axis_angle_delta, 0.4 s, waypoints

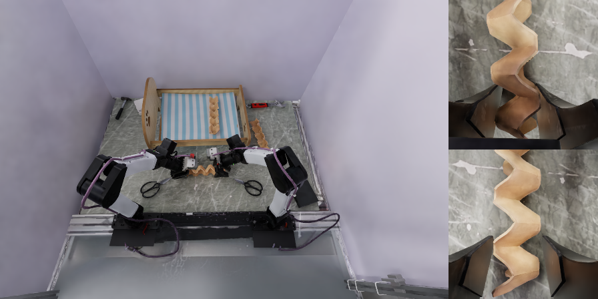R 248 -32 25, -10 78 -61, 99 13 1, 62. L 232 110 20, 6 -67 -74, -100 -4 -6, 42. Camera -193 -20 974, 51 -5 -86, 0 -100 6

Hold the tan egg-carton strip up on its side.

right position: 0.2 -0.1 -0.1; rotation: -0.40 -0.91 -0.09 0.8; gripper: 6.2
left position: 0.0 0.0 0.0; rotation: 1.00 -0.02 0.02 0.2; gripper: 4.0
